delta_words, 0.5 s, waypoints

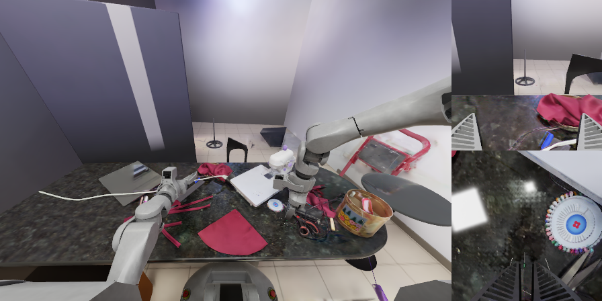R 287 575 400, 0 100 0, 41 0 91, 14. L -219 477 572, 1 30 95, 100 -1 -1, 119. Base. Camera 614, 0 50 86, 100 0 0

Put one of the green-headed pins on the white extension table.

R right 6 down 25 near 4 tipnear 1 cw 1 tipright 1 open 1 L tipaway 0 B500500500
